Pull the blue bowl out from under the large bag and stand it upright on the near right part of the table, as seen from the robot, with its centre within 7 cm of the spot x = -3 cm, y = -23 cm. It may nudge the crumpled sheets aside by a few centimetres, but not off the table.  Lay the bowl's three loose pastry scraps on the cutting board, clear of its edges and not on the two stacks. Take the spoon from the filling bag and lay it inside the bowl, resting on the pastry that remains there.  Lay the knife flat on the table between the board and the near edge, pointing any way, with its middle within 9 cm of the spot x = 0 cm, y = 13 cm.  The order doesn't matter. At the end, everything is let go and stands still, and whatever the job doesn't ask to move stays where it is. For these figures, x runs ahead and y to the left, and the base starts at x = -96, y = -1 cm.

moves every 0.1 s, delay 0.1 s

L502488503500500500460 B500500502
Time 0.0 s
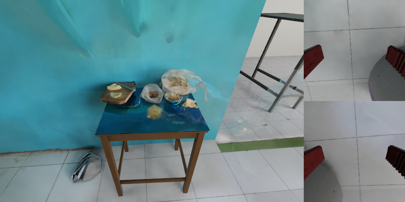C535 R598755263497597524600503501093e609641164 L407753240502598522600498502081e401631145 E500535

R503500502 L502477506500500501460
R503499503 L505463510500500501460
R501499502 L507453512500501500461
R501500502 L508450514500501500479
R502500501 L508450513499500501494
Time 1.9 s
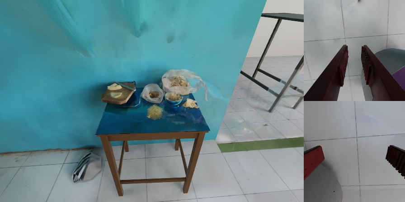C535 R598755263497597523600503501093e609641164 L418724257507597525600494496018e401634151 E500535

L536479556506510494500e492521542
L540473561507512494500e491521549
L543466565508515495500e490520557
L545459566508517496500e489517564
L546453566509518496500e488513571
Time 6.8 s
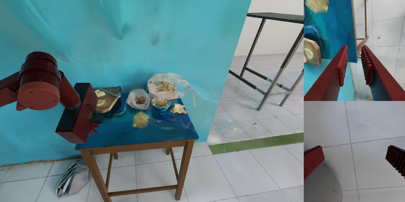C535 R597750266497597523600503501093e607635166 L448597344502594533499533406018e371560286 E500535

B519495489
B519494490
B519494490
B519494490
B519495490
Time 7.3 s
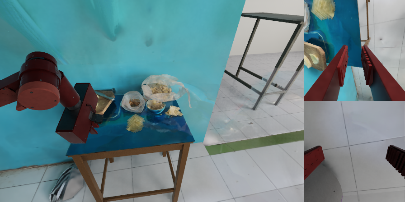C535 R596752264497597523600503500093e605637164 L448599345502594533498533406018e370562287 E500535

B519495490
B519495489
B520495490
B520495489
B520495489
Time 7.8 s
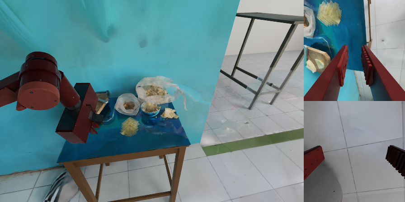C535 R591752269497597523600503501093e602637169 L443599347502594533499533406018e365562288 E500535

B519494489
B519494489
B519494490
B519495490
B519495490
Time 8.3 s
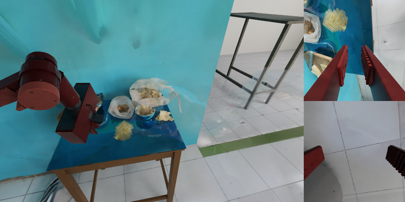C535 R592749268497597523600503501093e603635168 L444596346502594533499533406018e366559288 E500535

B519495490
B519495490
B519495489
B520495489
B520495489
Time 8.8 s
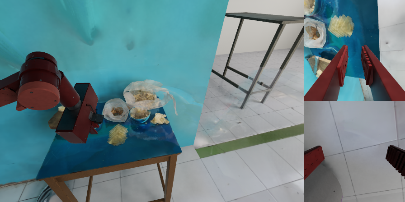C535 R595750265497597523600503500093e604636166 L447597345502594533498533406018e369560287 E500535

B520494489
B519494490
B519494490
B519495490
B519495490
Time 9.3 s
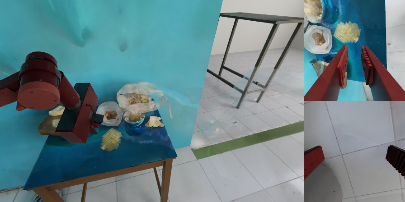C535 R593753264497597523600503500093e602638164 L445600344502594533498533406018e367563286 E500535

B519495489
B519495489
B519495489
B520495490
B520495490
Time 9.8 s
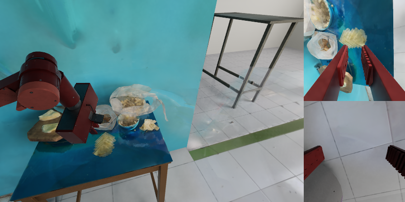C535 R593751266497597523600503500093e603637166 L446599346502594533498533406018e367561288 E500535

B520495490
B520494490
B519494489
B519494489
B519495489
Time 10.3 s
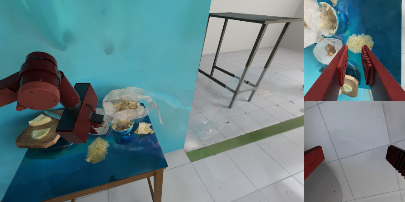C535 R596751264497597523600503500093e605637165 L449598345502594533498533406018e371561288 E500535

B519495490
B519495490
B519495490
B519495490
B520495490
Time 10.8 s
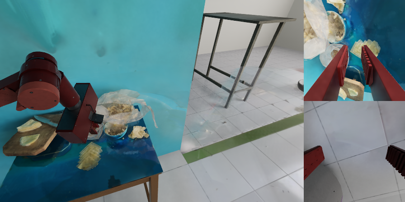C535 R595752265497597523600503500093e604637165 L447599345502594533498533406018e369562288 E500535

B520495489
B515496492
B510497495
B505498497
hold
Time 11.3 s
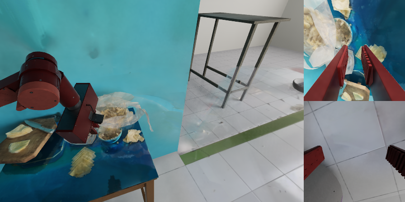C535 R595747264497597523600503500093e604633164 L448594344502594533498533406018e369557286 E500535

hold
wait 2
L502515507e500501500
L504549521e498504498
L501573528e497507497
L497560521e498506498
